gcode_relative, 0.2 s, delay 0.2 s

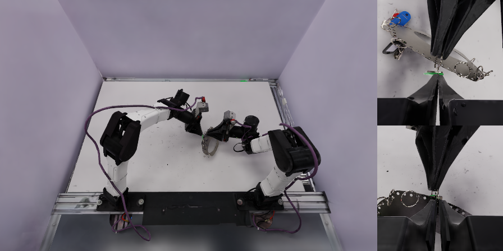R 297 -96 111, 19 98 -7, 98 -20 -7, 2. L 301 -54 108, -22 -84 -49, -91 -1 42, 3. Camera -110 11 854, 52 -1 -86, -1 -100 0

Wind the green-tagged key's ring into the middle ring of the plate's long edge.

T1 G91 G1 X0.0 Y0.0 Z0.0 A0.0 B0.0 C0.0 S0.0
T2 G91 G1 X0.0 Y0.0 Z0.0 A0.0 B0.0 C0.0 S0.0
